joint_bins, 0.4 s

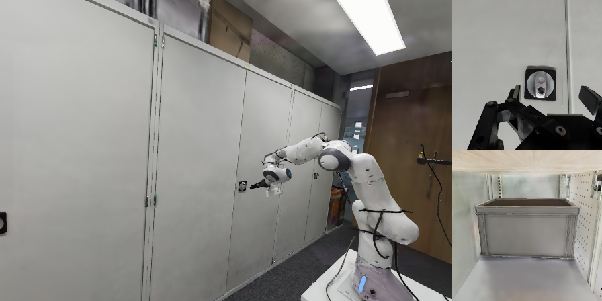R joints 51 26 -45 -108 143 176 -126, 723 40 479, 84 -1 -54, -1 100 -4, 88. Camera -156 972 854, 81 -58 -8, -57 -82 9

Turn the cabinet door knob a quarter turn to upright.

done
